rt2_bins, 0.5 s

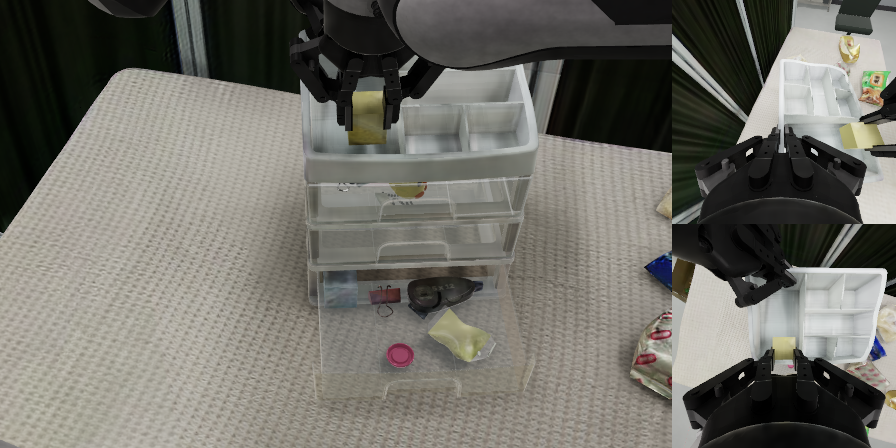R 469 114 249, 18 4 -98, 28 -96 1, 26. L 591 147 231, 17 -58 -79, -96 -28 0, 5. Camera -130 0 769, 65 16 -74, 23 -97 0

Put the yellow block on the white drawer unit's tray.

0 128 128 118 128 128 128 254 128 128 128 128 128 128 254
